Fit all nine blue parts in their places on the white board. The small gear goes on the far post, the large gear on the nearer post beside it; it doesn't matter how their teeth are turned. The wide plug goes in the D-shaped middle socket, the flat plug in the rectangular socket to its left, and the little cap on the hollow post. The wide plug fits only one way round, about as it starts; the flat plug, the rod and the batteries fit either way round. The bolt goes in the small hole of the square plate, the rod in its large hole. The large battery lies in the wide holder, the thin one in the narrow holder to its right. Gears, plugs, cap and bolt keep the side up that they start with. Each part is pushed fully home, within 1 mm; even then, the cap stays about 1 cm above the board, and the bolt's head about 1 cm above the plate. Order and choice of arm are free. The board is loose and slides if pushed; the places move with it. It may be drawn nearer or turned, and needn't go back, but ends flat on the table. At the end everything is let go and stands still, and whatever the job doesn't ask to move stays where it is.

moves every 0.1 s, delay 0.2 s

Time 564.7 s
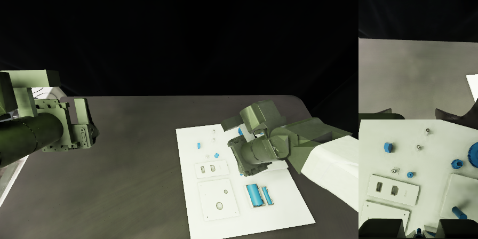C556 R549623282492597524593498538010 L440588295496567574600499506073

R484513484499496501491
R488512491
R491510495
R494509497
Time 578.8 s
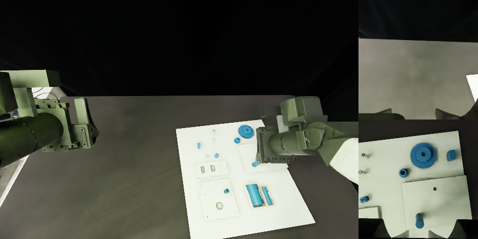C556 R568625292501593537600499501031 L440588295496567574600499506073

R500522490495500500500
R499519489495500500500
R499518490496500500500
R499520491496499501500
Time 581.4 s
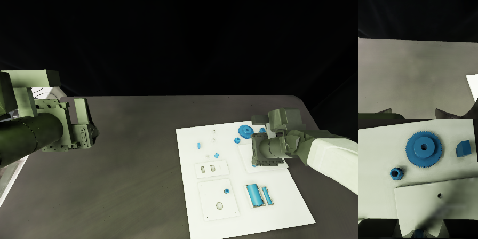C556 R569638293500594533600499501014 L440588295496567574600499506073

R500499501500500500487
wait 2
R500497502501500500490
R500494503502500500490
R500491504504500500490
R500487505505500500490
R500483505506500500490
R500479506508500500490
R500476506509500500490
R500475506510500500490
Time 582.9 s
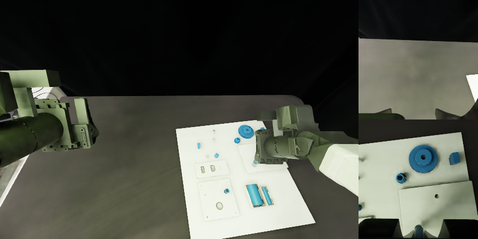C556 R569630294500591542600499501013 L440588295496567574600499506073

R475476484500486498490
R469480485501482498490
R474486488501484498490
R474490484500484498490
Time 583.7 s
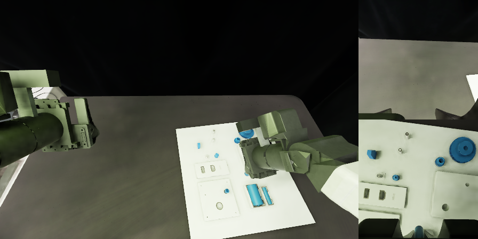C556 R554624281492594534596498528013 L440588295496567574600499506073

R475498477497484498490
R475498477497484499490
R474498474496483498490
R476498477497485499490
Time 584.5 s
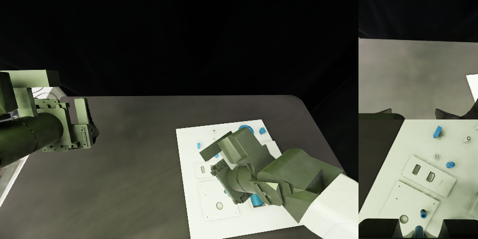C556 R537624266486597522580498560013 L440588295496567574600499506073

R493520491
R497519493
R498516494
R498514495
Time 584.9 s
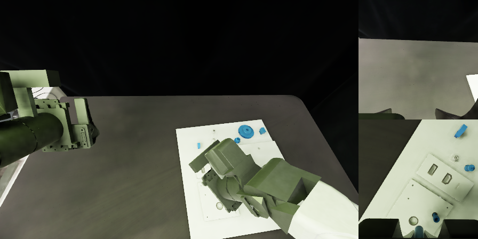C556 R533628263485597519575499566013 L440588295496567574600499506073

R498513495
R499510495
R499510495
R498511496
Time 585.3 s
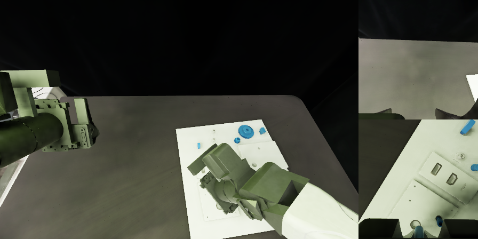C556 R532631262485597519576499566013 L440588295496567574600499506073

R499511496
R500509496
R500506497
R500505498
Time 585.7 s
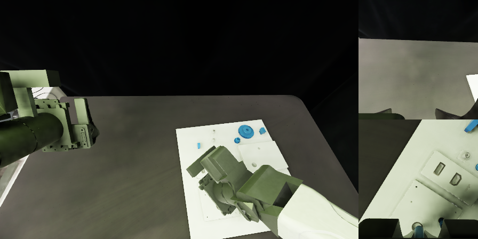C556 R532633262485597519576499565013 L440588295496567574600499506073

R500505498
R500505498
R501503497
R501502499
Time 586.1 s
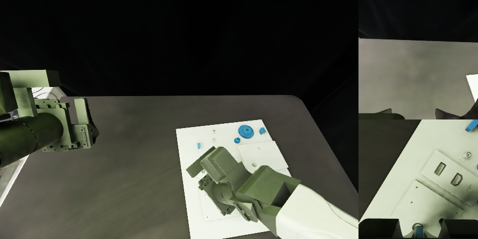C556 R531634262485597518576499565013 L440588295496567574600499506073

hold
hold
hold
hold
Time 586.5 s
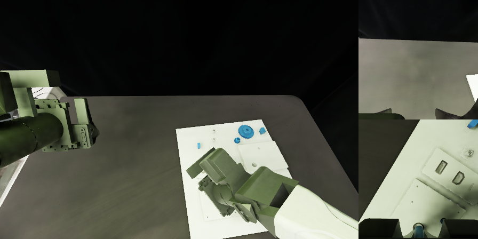C556 R532635261485597518576499565013 L440588295496567574600499506073

R500501499
R500502499499499499490
R500503498
R500504498498499499490
R501503498
R501504499498500499490
R500504499498500499490
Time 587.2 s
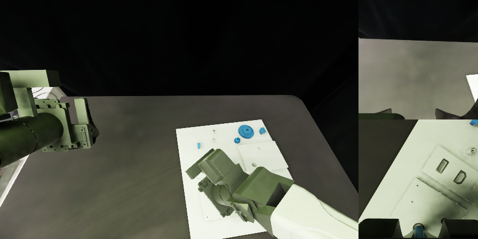C556 R532636260487598517576499565013 L440588295496567574600499506073

R500504499498500498490
R500503499
R500503499
R500503499
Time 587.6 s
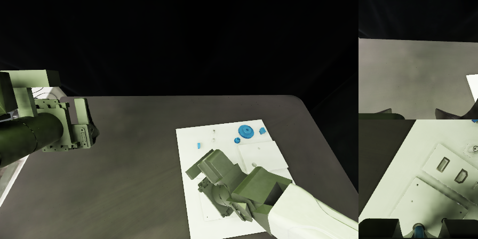C556 R532636260488598516576499565013 L440588295496567574600499506073

R500503499
R500503500
R499504500
R499504501
R499504501499499500490
R498504502
R498504502
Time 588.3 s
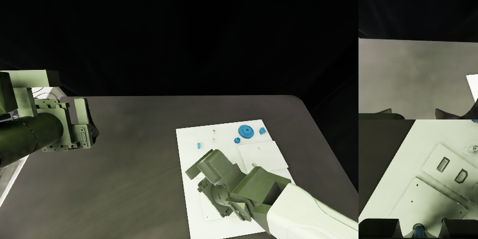C556 R532636260488598516576499565013 L440588295496567574600499506073

R498504502
R498504502
R498504502
R498504502
R498504502
R498504502
R498504502
R498504502
R495504502500498501490
R493503502
R492503502501497502490
R493499501501497502490
R492498501501497503490
R492498501501497503490
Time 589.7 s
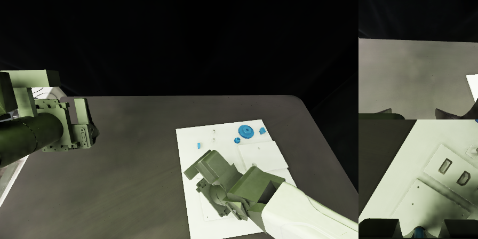C556 R531638261489598516575498566013 L440588295496567574600499506073

R492499501501497503490
R492499501500497503490
R492499501500498503490
R492499501500498503490
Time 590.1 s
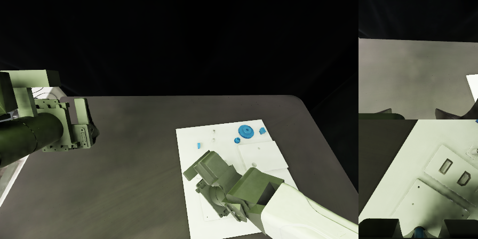C556 R531638260489598517575497566013 L440588295496567574600499506073

R492499501500498503490
R492499501500498503490
R493499501500498503490
R493499501500498503490
R493499501500498503490
R493499501500498503490
R496500500503500506490
R498500499506501508490
R498500499505501507490
R500500498505501507490
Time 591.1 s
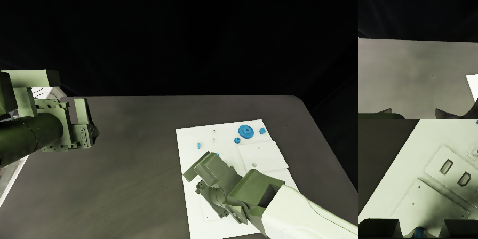C556 R531638260488597519574496567013 L440588295496567574600499506073

R503500498506502508490
R503500498505502507490
R503502497503502505490
R503504497501502504490
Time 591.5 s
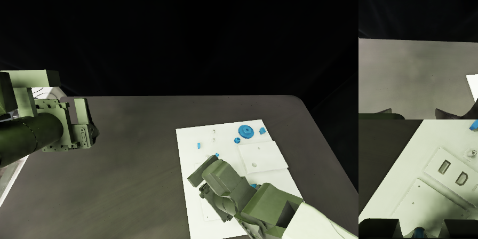C556 R532638260481594527575496567013 L440588295496567574600499506073

R503504497500502503490
R503505496
R502504497
R503504497
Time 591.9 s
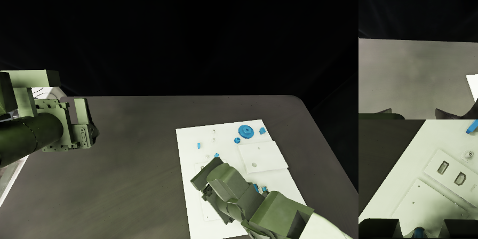C556 R532638260478593530575496566013 L440588295496567574600499506073

R503504497
R502504497
R502504497
R502504497
R501502498
R499499500
R499499500498502501514
R499499500498502501506
R499498500498502501516
R501495500499502501505
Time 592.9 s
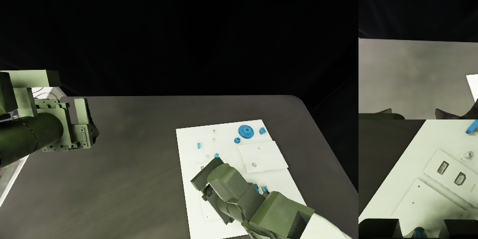C556 R531638260477593530575497566019 L440588295496567574600499506073

R502491501500502500507
R502489502
R502481503
R500474505502502501500
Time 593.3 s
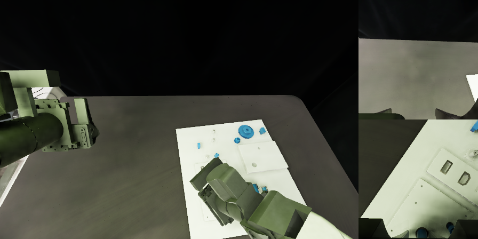C556 R531639259477593528575499567030 L440588295496567574600499506073

R498467507503502502500
R498463507503502502500
R499463507503502502500
R499465506503502502500
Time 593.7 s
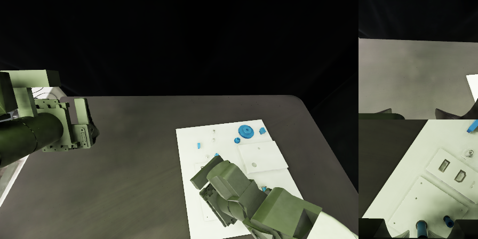C556 R532633259478594526575499567029 L440588295496567574600499506073

R501467514502504501500
R504468522501506500500
R507480541499511499500
R511495552496513497500
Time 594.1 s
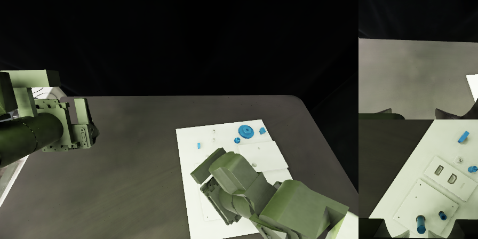C556 R531624261478594527576499565029 L440588295496567574600499506073

R514505558494514496500
R514506560494513496500
R512502560496512496500
R511501557497512496500
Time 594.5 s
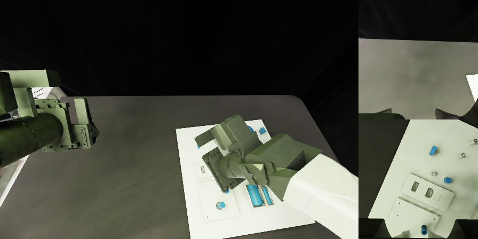C556 R533624277485596524586501552029 L440588295496567574600499506073

R511500543497510497500
R511500533497508497500
R510497518498506497500
R507496510500504498500
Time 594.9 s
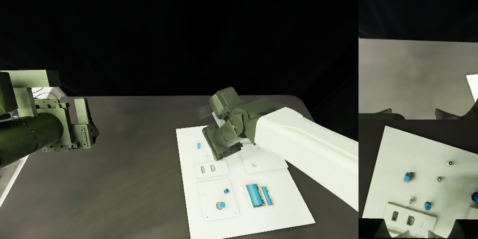C556 R534626295489597521591501541029 L440588295496567574600499506073

R507495503500503498500
R507495502
R507495503
R507495503
R506496503
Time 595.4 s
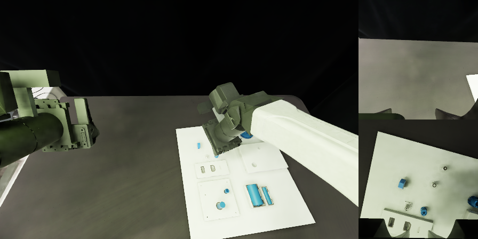C556 R535627298490598520592501539029 L440588295496567574600499506073

R504498502
R503500500
hold
hold
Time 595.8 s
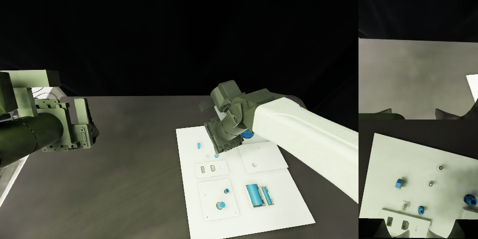C556 R536626298492598520593500538029 L440588295496567574600499506073

hold
hold
R499510503
R499520505
R499527506
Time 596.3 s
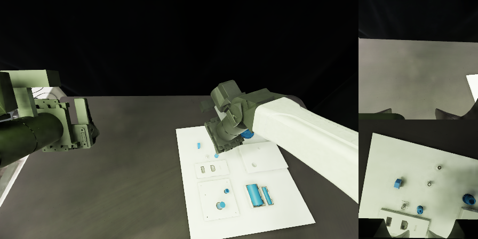C556 R536626298492598520593499537029 L440588295496567574600499506073

R500528501
R502527495497499499500
R502521494497499499500
R502518494497499499500
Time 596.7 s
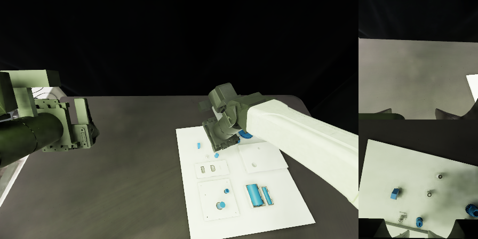C556 R535631302492597523593499537029 L440588295496567574600499506073

R502517495
R502518495
R503519493
R503519493
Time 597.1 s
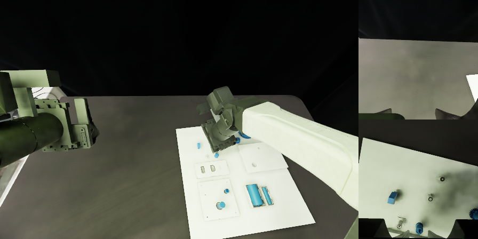C556 R535635303492597522593499537029 L440588295496567574600499506073

R503518493
R502516493
R502513493
R502511492
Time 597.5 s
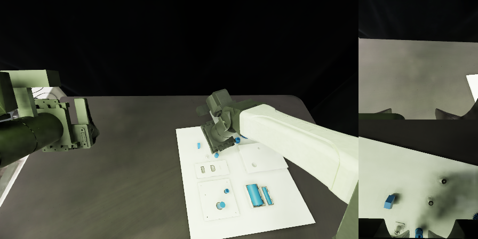C556 R535638304492597522593499537029 L440588295496567574600499506073

R502510492
R502509492
R503509492
R502509492
R502507494
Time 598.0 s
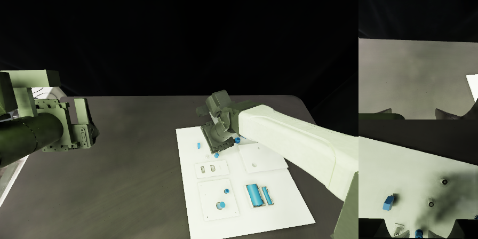C556 R535639303492597522593499537029 L440588295496567574600499506073

R501503497
hold
hold
hold
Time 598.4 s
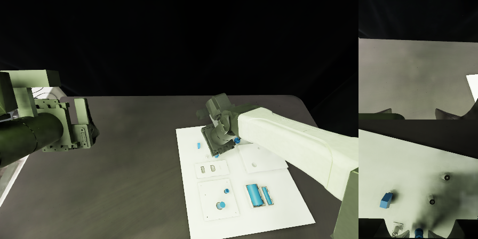C556 R536641302493598520593499537029 L440588295496567574600499506073

hold
hold
R499500500500500500470
R499500500500500501470
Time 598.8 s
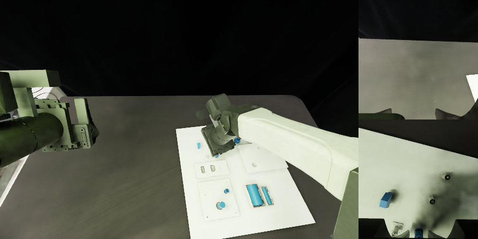C556 R536641302493598520593499537029 L440588295496567574600499506073

R499500500500500501484
R500500500500500500490
R500500500500500500490
R500500500500500500490
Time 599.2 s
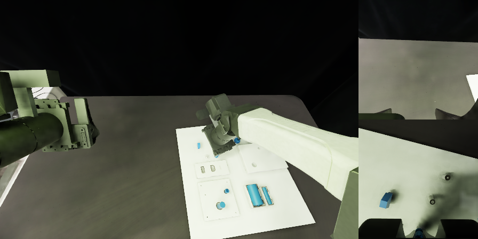C556 R536641302493598520593499537010 L440588295496567574600499506073

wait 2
R500496500
R500493500
R500487500
R500480500
R499471503
R497462510505500502490
R490458513509498504490
R485458511512496505490
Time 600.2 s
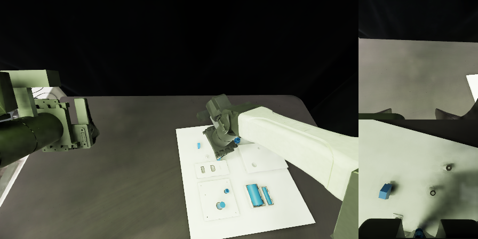C556 R537639299495599515593499537010 L440588295496567574600499506073

R478466509515493506490
R474476506516491507490
R476485501513491506490
R485495493506494503490
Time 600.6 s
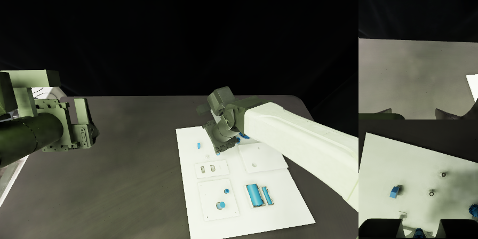C556 R534632302491597524592499540010 L440588295496567574600499506073

R490499495503497502490
R491498497503498502490
R490497498503499502490
R490497497
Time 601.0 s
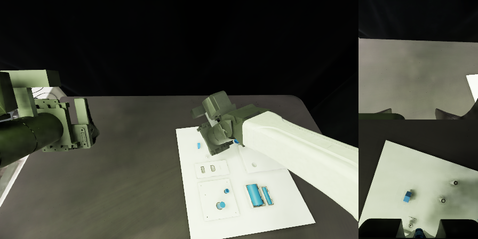C556 R530633301486595529589499545010 L440588295496567574600499506073

R491498497
R492499497
R494498498
R494496498
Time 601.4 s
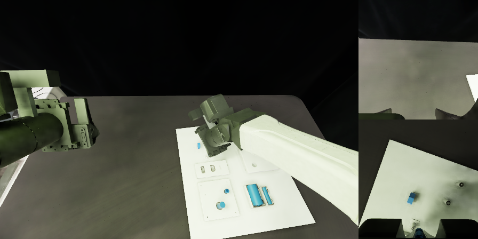C556 R528635301485594530589499546010 L440588295496567574600499506073

R494495499
R494495499
R494495499
R494495499
R495495499
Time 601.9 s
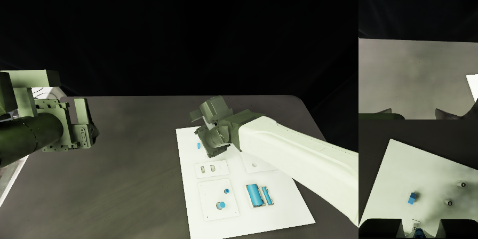C556 R528635300485594530589499546010 L440588295496567574600499506073

R497495500
R499495501
R500495501
R500496501
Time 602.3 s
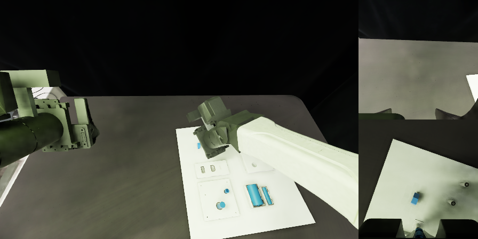C556 R527635300485594530589500546010 L440588295496567574600499506073

R500497501
hold
hold
hold
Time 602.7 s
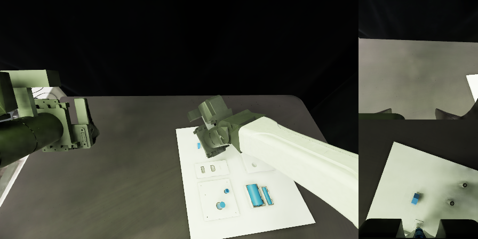C556 R527634300484594531589500546010 L440588295496567574600499506073

R500501499
R500503499499499499490
R499504498
R499505498
R500507498498499499490
R500508498497499498490
R501509498497499498490
R501510498497499498490
R501510498497499498490
R501510498497499498490
R501510498497500498490
R501510498497499498490
R501510498497499498490
R500507499
R500504500
R500503501
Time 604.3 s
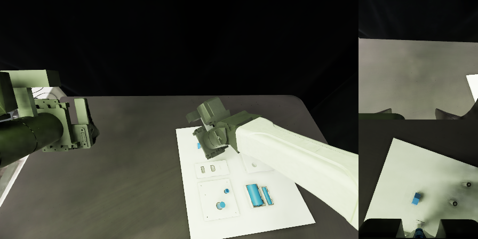C556 R526636300485594530589500546010 L440588295496567574600499506073

R500503501
R500501501
R500500501500500500490
R499500501
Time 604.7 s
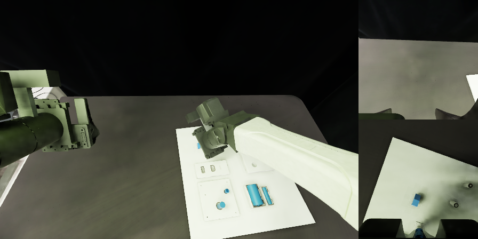C556 R526637300485595529589500546010 L440588295496567574600499506073

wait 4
R500500501498500499490
R500500500495500497490
R500501500493500496490
R500501500493500496490
R500502500496500497490
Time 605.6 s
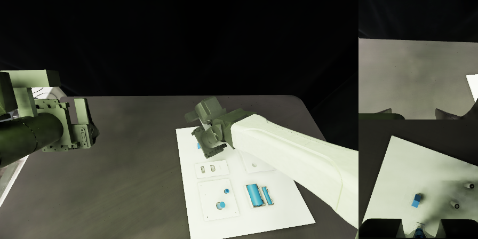C556 R526638300487596526589500546010 L440588295496567574600499506073

R501504499
R501504498
R501504498
R501504498
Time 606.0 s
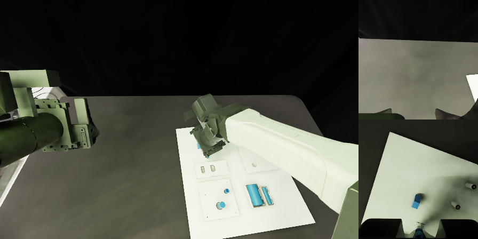C556 R526638300490597522589499546010 L440588295496567574600499506073

R501504498
R501504498
R501504498
R501504498
R501504498
R501501499
R500499501
R500499501498500500514
R500499501499500500506
R500498501499500500516
R499492502
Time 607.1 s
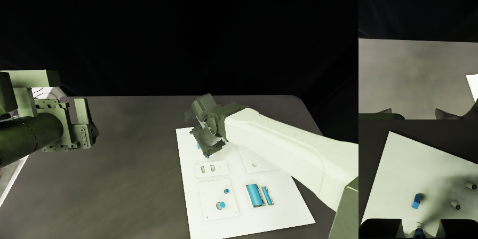C556 R526638300491598520589499546017 L440588295496567574600499506073

R498486504502500502508
R497483506503500502500
R497476507504500503500
R496469509505500503500
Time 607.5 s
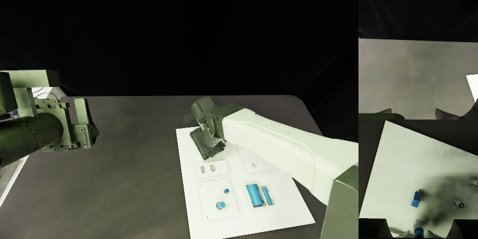C556 R527640298493598517589499546027 L440588295496567574600499506073

R495461510505500503500
R494455512506500504500
R491453516509505505500
R489454517510509505500
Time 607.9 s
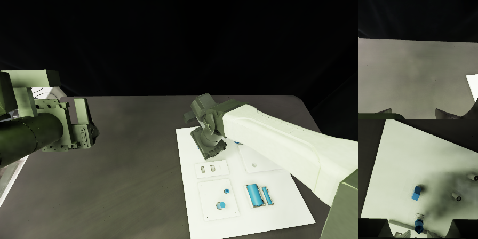C556 R528636297495599513589499546026 L440588295496567574600499506073

R485461520512518506500
R483469523514526506500
R483477523514530506500
R484480524513532505500
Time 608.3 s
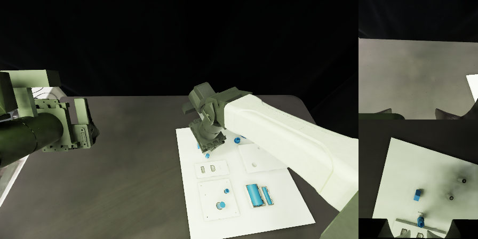C556 R525629300494598517592498539026 L440588295496567574600499506073

R488481520511524505500
R493484516509516504500
R497487511506509503500
R498488510505506502500
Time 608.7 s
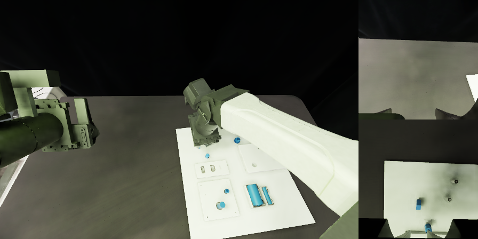C556 R521627304497596526599498516026 L440588295496567574600499506073

R497488509505504502500
R497488509505503502500
R498489508504502502500
R498491506504501502500
